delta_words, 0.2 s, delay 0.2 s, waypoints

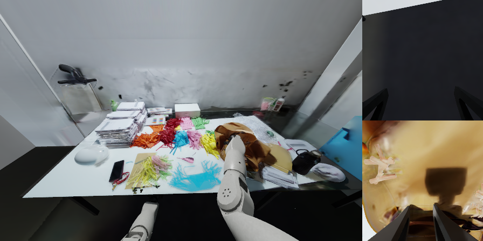R 420 745 550, 11 99 4, 98 -11 14, 32. L -232 1066 441, -8 63 77, 99 16 -3, 89. Base. Camera 775, 0 55 84, 100 0 0

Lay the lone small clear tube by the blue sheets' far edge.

R right 1 down 2 tipaway 0 close 1 L down 1 tipaway 0 B500500500
